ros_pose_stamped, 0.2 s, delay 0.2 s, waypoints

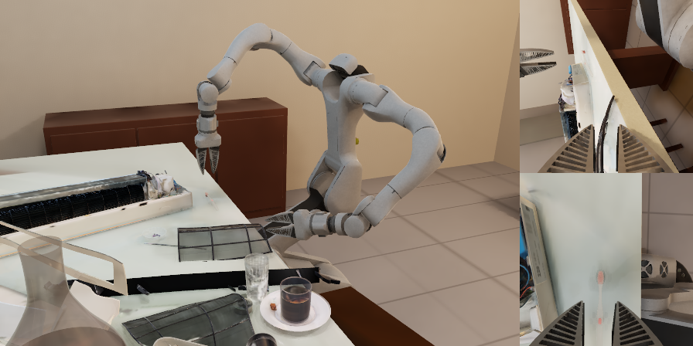R 518 -155 128, 0 -11 -99, -100 -2 0, 35. L 395 239 41, 61 -75 -25, -5 27 -96, 26. Camera 963 1684 803, -32 -88 -34, -94 34 0
right_pose: {position: {x: 0.5176, y: -0.1548, z: 0.1281}, orientation: {x: 0.713, y: -0.699, z: 0.039, w: 0.038}}
right_gripper: {position: 0.0351}
left_pose: {position: {x: 0.3945, y: 0.2392, z: 0.0406}, orientation: {x: -0.215, y: 0.760, z: -0.563, w: 0.242}}
left_gripper: {position: 0.0264}

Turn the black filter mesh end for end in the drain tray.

right_pose: {position: {x: 0.5174, y: -0.1543, z: 0.1289}, orientation: {x: 0.713, y: -0.699, z: 0.042, w: 0.033}}
right_gripper: {position: 0.0363}
left_pose: {position: {x: 0.3958, y: 0.2322, z: 0.0413}, orientation: {x: -0.173, y: 0.776, z: -0.565, w: 0.222}}
left_gripper: {position: 0.0277}
